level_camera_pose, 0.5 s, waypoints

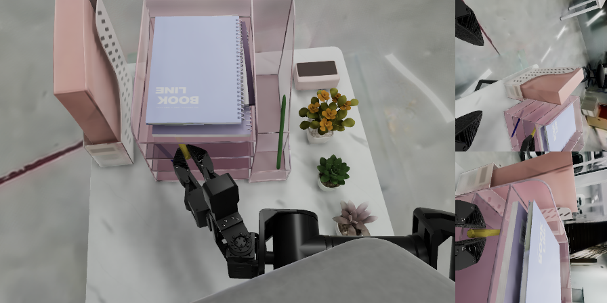R -85 701 315, -42 28 86, 90 6 42, 13. L -427 511 77, 21 59 78, 97 1 -26, 92. Camera 885, 0 91 41, 100 0 0
R479675329458528586590506542013 L393628269521559578597501474092

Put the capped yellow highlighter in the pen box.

R522666304467566567594520527007
